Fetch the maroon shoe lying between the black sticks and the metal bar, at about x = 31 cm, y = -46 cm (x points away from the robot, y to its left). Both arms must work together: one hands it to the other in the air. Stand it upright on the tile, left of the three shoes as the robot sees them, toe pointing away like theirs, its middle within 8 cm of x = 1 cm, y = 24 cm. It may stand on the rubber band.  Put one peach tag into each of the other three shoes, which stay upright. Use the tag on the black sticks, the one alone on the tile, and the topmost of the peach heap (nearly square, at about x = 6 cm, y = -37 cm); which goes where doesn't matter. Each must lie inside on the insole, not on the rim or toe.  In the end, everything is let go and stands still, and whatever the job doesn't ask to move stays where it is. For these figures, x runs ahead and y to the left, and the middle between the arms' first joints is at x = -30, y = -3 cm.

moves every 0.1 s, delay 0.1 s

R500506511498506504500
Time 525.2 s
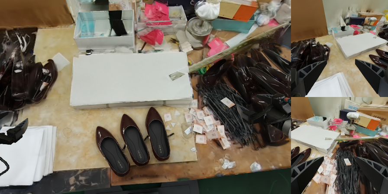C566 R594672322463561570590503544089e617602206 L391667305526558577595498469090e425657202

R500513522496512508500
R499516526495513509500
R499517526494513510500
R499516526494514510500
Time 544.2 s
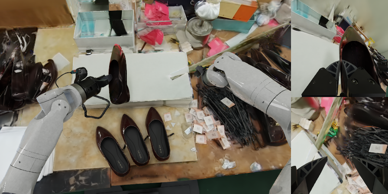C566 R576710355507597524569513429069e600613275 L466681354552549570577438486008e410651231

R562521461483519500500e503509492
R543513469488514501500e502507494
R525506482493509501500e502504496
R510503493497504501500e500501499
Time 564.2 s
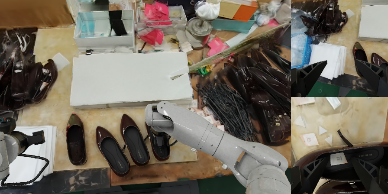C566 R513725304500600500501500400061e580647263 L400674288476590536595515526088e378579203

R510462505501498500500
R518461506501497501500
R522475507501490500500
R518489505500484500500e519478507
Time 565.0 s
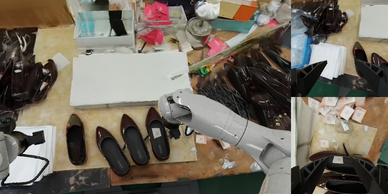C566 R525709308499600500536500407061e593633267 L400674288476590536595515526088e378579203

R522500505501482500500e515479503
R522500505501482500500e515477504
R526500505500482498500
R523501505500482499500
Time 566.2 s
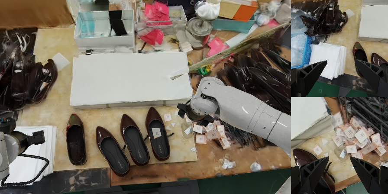C566 R550711315499600501594501465061e605617266 L400674288476590536595515526088e378579203

R526505505500482500500
R527505506500482500500
R527506505500483499500
R526506505500483499500
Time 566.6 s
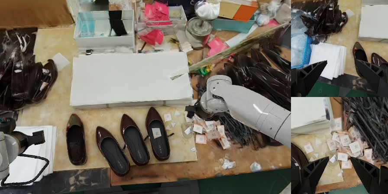C566 R561713318499600501600501492061e607615264 L400674288476590536595515526088e378579203

R523506503500484500500
R520505503500487500500
R517504502499489499500
R510503500499494499500e501493504
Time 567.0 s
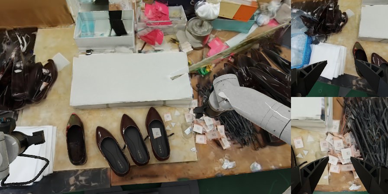C566 R568715319499600500599501511061e608614263 L400674288476590536595515526088e378579203

R507502501500495500500e501491504
R509502501500494500500
R510502500500495500500
R508502501500496500500
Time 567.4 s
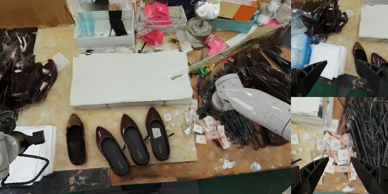C566 R571716320498600500598502521061e608612264 L400674288476590536595515526088e378579203

R507501500500496499500
R506501500500496499500e500492505
R505501500499496500500e500491506
R508501501499496500500
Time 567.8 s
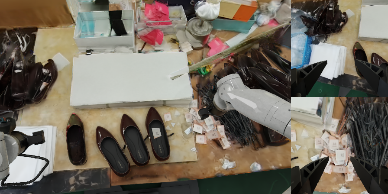C566 R573717321499600500596501526061e608611265 L400674288476590536595515526088e378579203

R504501500
hold
hold
hold
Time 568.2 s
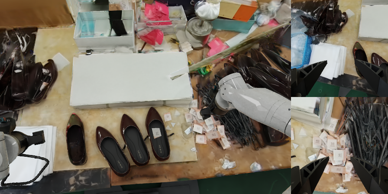C566 R574717321498600500596502528061e608610265 L400674288476590536595515526088e378579203

R501507499
R502513498500500501500
R501511497
R501508498499500501495
R499509500500500501495e497496508
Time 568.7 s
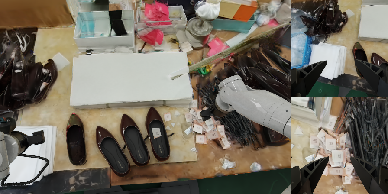C566 R574720320497600499596503528060e608611266 L400674288476590536595515526088e378579203

R501507500e497494508
R501505499
R500505500
R499503499
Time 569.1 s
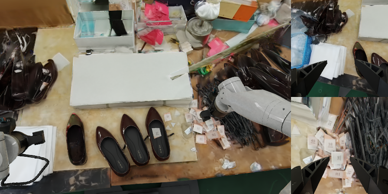C566 R575723321497600499596503528057e607610268 L400674288476590536595515526088e378579203

R500504499
R500505500
R500505499e497495507
R500505499e496494508
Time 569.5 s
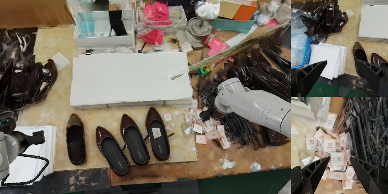C566 R574725320496600499596504528057e606610269 L400674288476590536595515526088e378579203

R500505500
R500504500
R499501500500500500482
R500501499500500500482
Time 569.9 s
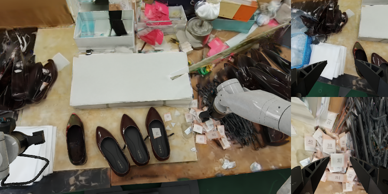C566 R575726320497600499596503528050e605609270 L400674288476590536595515526088e378579203

R499501499500500500490
R499500499
hold
hold
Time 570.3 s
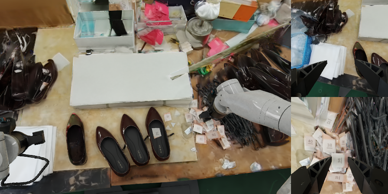C566 R574726320497600499596503528043e605609270 L400674288476590536595515526088e378579203

R500500500500500500506
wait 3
R500494500
R500488500
R487477499500499500500
R473470497500498501500
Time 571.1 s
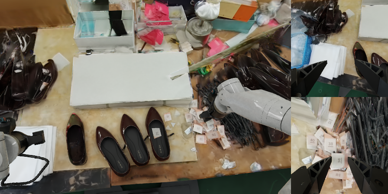C566 R573721319498600499596502528043e606607270 L400674288476590536595515526088e378579203

R468478497501489501500
R474489497501482500500e495489511
R471495494500481500500e491489516
R470496495500481500500
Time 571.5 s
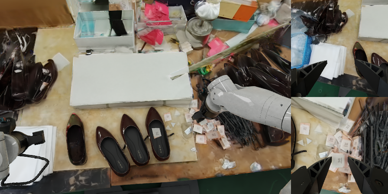C566 R562715317498600499588503547043e605604272 L400674288476590536595515526088e378579203

R467497493500480500500
R467497493500480500500
R465496493500481500500e482490522
R466496494500481500500e479486524
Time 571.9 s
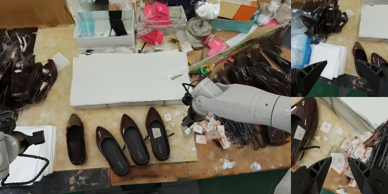C566 R548714314498600499572503569043e599602278 L400674288476590536595515526088e378579203

R467496494500480500500
R468497493500480500500
R467496493500480499500
R467496493501481499500e468483524
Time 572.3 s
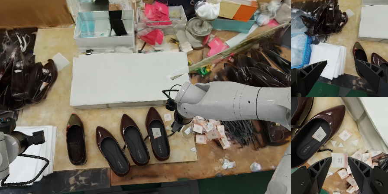C566 R535713311498600498549502587043e590598286 L400674288476590536595515526088e378579203

R467497494501481500500e464479525
R471497494500480499500
R472498494500480499500
R471497495501480499500
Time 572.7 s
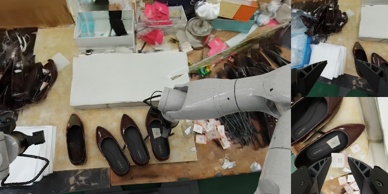C566 R523712308499600498527502596043e578593293 L400674288476590536595515526088e378579203

R468498495501481500500e459484515
R465498495500481500500e454483514
R481498499501488498500
R480499498501489499500
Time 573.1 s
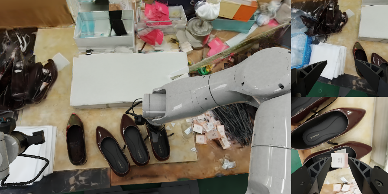C566 R510711305499600498500502600043e562589298 L400674288476590536595515526088e378579203

R472499496501485500500
R474498496501488500500e468491504
R477498498501489500500e468490502
R478500499501488499500
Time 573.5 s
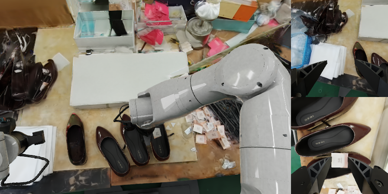C566 R500711302499600499482501598043e552587299 L400674288476590536595515526088e378579203

R478500498500488499500
R487500500500493500500
R490500500501495500500
R489499500501494500500
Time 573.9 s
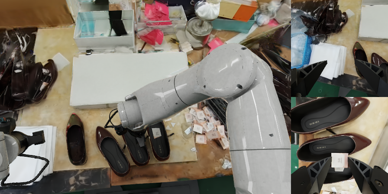C566 R494711301500600499471501596043e544586299 L400674288476590536595515526088e378579203

R488499498500494500500
R490499500500495500500
R492499501501496500500e488496498
R493499501501497500500
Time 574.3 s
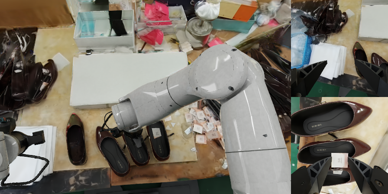C566 R490711300500600499463501593043e540586299 L400674288476590536595515526088e378579203

R495500501501497500500
R495500501500497500500
R495500501500497499500
R496499501
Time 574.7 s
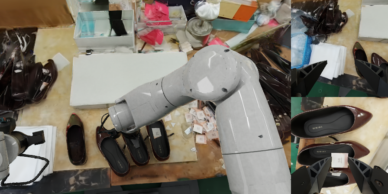C566 R488711299500600499460501592043e537585298 L400674288476590536595515526088e378579203

R498499501
hold
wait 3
R501512500500498500500
R503521498
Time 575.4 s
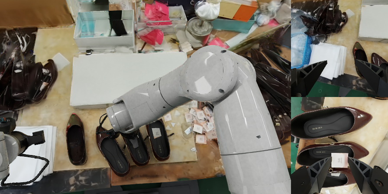C566 R487712300500600500458500591043e536586298 L400674288476590536595515526088e378579203

R505520496500498500500
R502516499
R501515499
R501514499
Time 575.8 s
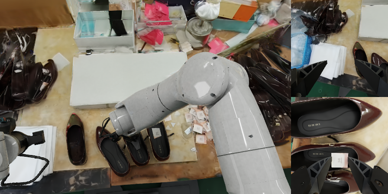C566 R488718299500600500457500590043e535591298 L400674288476590536595515526088e378579203

R500511500
R500509501
R500505500
R501505500
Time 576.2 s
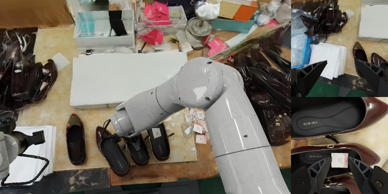C566 R488723299500600499457500590043e534594298 L400674288476590536595515526088e378579203

R500506500
R500506500
R500506500
R500506500
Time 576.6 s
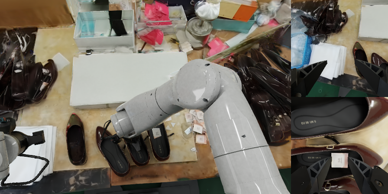C566 R488724299500600499457500590043e533596297 L400674288476590536595515526088e378579203

R501504500500500500514
R500502500500500500511
R500501501500500500506
hold
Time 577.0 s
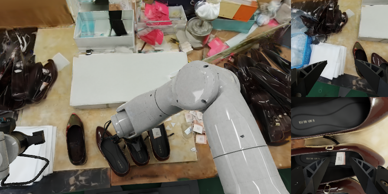C566 R488725299500600500457500590053e533596297 L400674288476590536595515526088e378579203

hold
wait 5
R500486500
R500471500
R507461506
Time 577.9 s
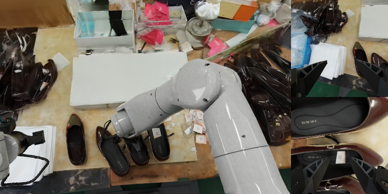C566 R488722299500600499456501590053e534594298 L400674288476590536595515526088e378579203

R515460510
R524475516500502500500
R528490519500503500500
R532497520500503500500
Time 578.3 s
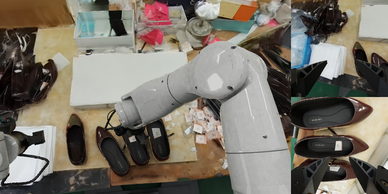C566 R496710305500600499458501591053e541582298 L400674288476590536595515526088e378579203

R520498513
R521499513501503499500
R526500517
R532500521500503500500
